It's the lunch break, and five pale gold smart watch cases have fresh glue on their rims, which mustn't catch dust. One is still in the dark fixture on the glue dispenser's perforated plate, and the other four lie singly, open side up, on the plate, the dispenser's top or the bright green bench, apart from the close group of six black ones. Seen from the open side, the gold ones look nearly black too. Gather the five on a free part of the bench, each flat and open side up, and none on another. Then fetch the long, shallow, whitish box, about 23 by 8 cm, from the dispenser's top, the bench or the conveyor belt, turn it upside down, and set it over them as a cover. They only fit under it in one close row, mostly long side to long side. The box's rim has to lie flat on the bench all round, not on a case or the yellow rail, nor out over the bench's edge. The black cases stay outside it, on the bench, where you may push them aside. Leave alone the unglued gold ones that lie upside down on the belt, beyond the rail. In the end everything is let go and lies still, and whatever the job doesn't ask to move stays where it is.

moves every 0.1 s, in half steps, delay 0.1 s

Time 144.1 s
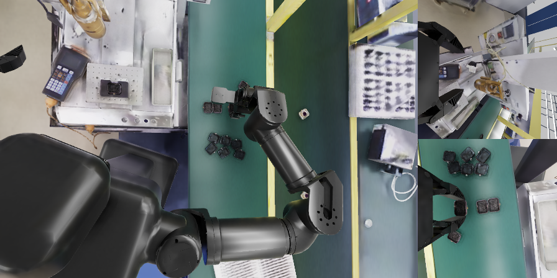C579 R560703288499600501508499600045e578611209 L400653325541557572587499451095e342663241

R490530502498492499490
R500520497
R500508497
hold
hold
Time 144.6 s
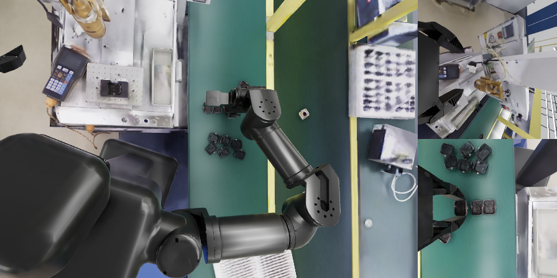C579 R557707289500600500501500600045e578612212 L400653325541557572587499451095e342663241

R503510500
R504520498
R503522497
R501518498
R496512499
R491508498
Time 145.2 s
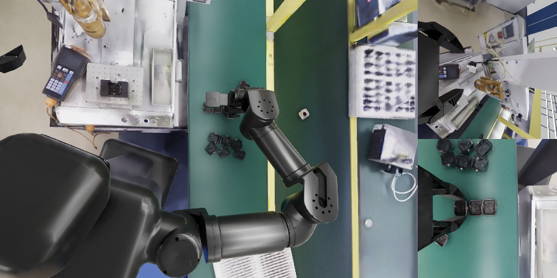C579 R558711289500600500501500600045e578613213 L400653325541557572587499451095e342663241

R493504499500500500520
R497502500500498500520
R501500498500500500517
R501500498500500500508
hold
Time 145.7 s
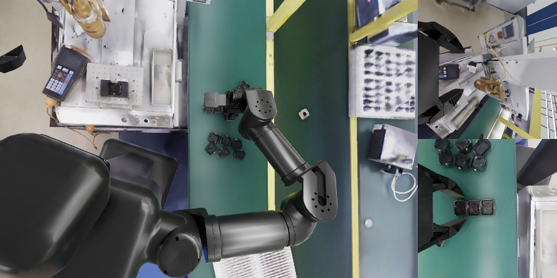C579 R557711289500600500501500600063e578613213 L400653325541557572587499451095e342663241

hold
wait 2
R500486500
R500472500
R482454503500494500500
R465442508500486500500
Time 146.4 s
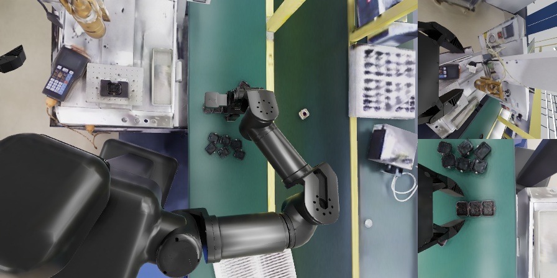C579 R556708288500600499500501600064e578612213 L400653325541557572587499451095e342663241

R431460516502472501500
R401484521502460501500
R378496518500452500500
R371498517500448500500
R367500516500448500500
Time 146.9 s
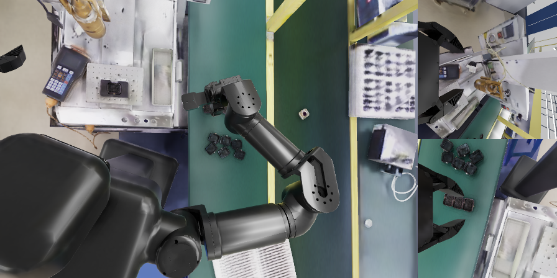C579 R534701292500600500469500595064e575609223 L400653325541557572587499451095e342663241

R369500516500448500500
R369500516500448500500
R370500519500448500500
R370498521500448500500
R372498523500450500500
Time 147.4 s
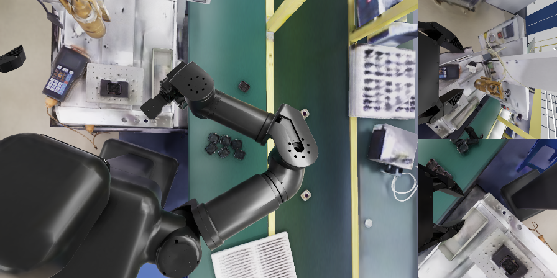C579 R499701296500600500428500570064e563609246 L400653325541557572587499451095e342663241

R372498523500450500500
R372500523500450500500
R372500523502450501500e401518569
R372500523502450501500e396524560
R385500518500458500500
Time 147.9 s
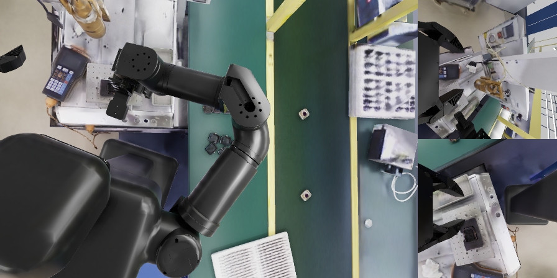C579 R466701301500600500404500529064e540610267 L400653325541557572587499451095e342663241

R403498519500464500500
R438498514500476500500
R461498510502486501500e467528509
R482500506e489526501
R488500498
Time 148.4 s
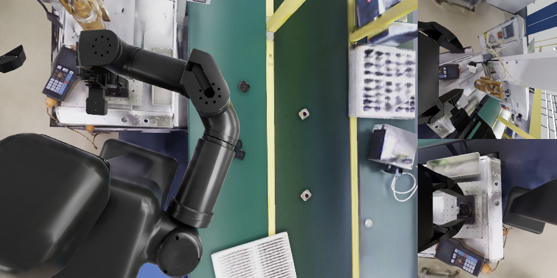C579 R448701304500600500400500505064e523614274 L400653325541557572587499451095e342663241

R496498499
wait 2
R497508500498502499500
R497520503
R499522502
R503522500e505536494
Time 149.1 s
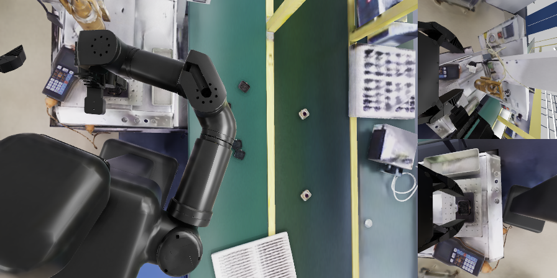C579 R447703305500600500400500505064e521616274 L400653325541557572587499451095e342663241

R501516498e508538493
R498510496
hold
R502502501
R502502501500502500460e505516497
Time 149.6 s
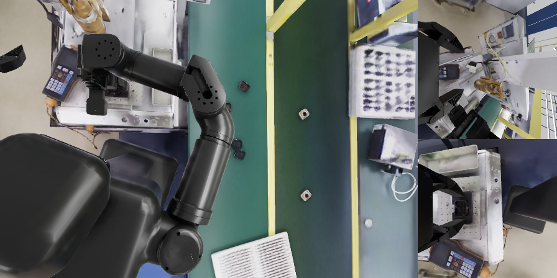C579 R447706304500600499400500505064e522621274 L400653325541557572587499451095e342663241

R500500500500502500460e505516497
R498500499499500502460
R500502500500500500460
R502502501500502500460
R500500500500500500460
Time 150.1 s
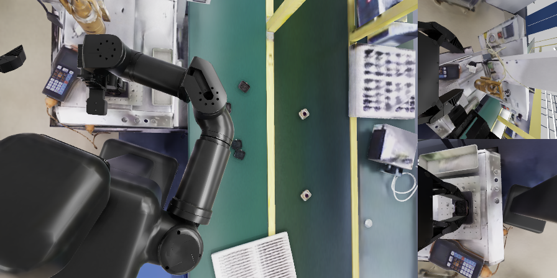C579 R447706304500600499400500506045e522623273 L400653325541557572587499451095e342663241

R500486500
R500470500
R520464498502508501490
R541468497502516501490
R577482490500528500490e583508467
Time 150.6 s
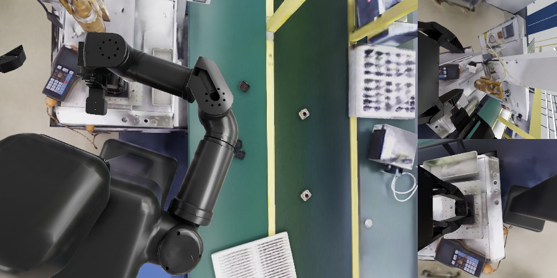C579 R450702304500600500400500510045e527621271 L400653325541557572587499451095e342663241

R602492484500536500490e600510452
R617500479499542502490
R626498478500544500490
R628500477500546500490
R627498479500546500490
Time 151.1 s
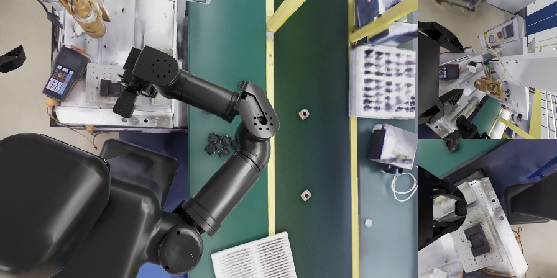C579 R480700301500600499411500545045e552622257 L400653325541557572587499451095e342663241

R627498479500546500490
R627498482502546501490
R629498480502546501490
R629498480500546500490e549476411
R627498482500546500490e538476415
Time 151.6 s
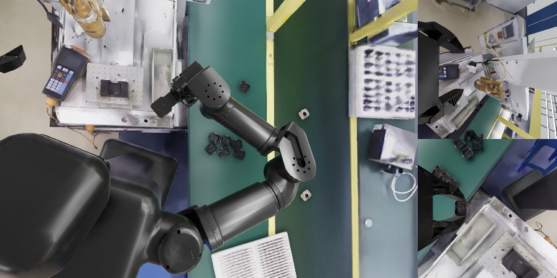C579 R514700296500600500438500579045e571620233 L400653325541557572587499451095e341663241

R631498484500548500490
R630500481500548500490
R632500483501548498490
R628498485500546500490
R625498485500546500490
